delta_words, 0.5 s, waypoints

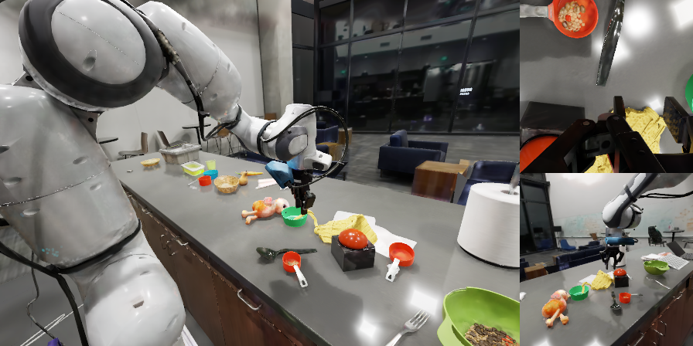R 115 360 635, 2 99 14, -29 -13 95, 39. Camera 543, -3 33 94, 100 8 0

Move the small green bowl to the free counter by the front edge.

R left 3 down 63 away 143 tipaway 5 cw 16 tipleft 5 open 1
